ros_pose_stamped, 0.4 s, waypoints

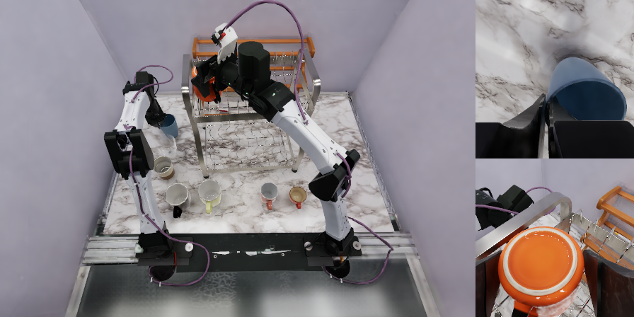R 432 130 417, 67 74 -7, 74 -67 1, 87. L 495 378 94, 33 17 -93, 51 -86 2, 6. Camera -113 42 855, 49 -1 -87, -1 -100 0
right_pose: {position: {x: 0.4320, y: 0.1295, z: 0.4169}, orientation: {x: -0.670, y: -0.298, z: -0.623, w: 0.273}}
right_gripper: {position: 0.0870}
left_pose: {position: {x: 0.4948, y: 0.3779, z: 0.0937}, orientation: {x: -0.946, y: -0.262, z: -0.185, w: 0.041}}
left_gripper: {position: 0.0059}

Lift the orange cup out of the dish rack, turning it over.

right_pose: {position: {x: 0.4319, y: 0.1293, z: 0.4176}, orientation: {x: -0.669, y: -0.297, z: -0.625, w: 0.273}}
right_gripper: {position: 0.0473}
left_gripper: {position: 0.0361}
